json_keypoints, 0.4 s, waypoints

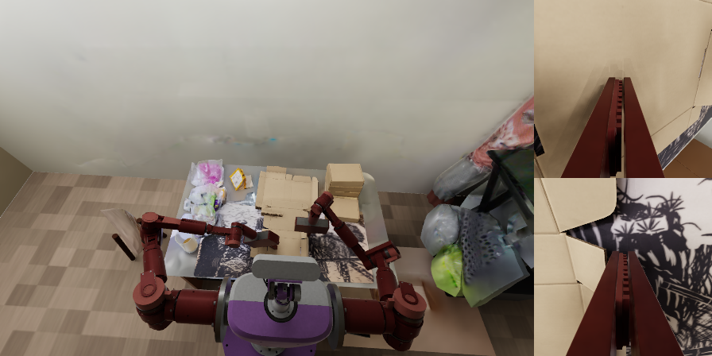R 410 -175 39, 1 -4 -100, -6 -100 4, 0. L 337 1 19, -3 -62 -78, -5 -78 62, 0. Camera -81 49 1286, 56 1 -83, 5 -100 2
{"right": {"points": [409.0, -170.3, 158.7, 410.3, -165.4, 38.4, 409.1, -185.4, 39.2]}, "left": {"points": [340.6, 75.6, 113.0, 336.4, -7.0, 25.4, 337.5, 8.6, 13.0]}}

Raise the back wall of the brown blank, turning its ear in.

{"right": {"points": [406.6, -153.0, 166.3, 408.2, -147.3, 46.0, 407.0, -167.2, 46.7]}, "left": {"points": [340.7, 75.3, 112.5, 335.8, -5.8, 23.6, 336.9, 10.0, 11.4]}}
